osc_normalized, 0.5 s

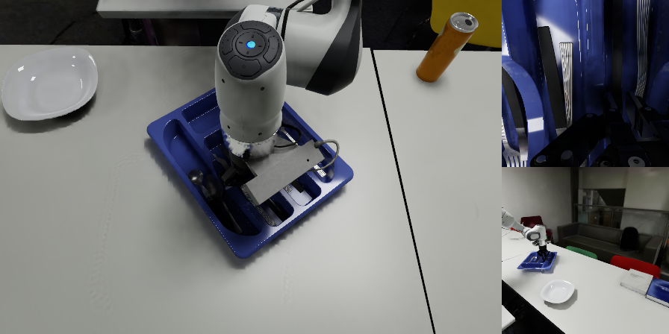R 668 114 20, 1 1 -100, 59 -81 0, 16. Camera 937 108 610, -45 1 -89, 1 100 1

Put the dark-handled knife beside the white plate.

[0.001, -0.003, 0.001, 0.000, 0.000, 0.000, 0.65]
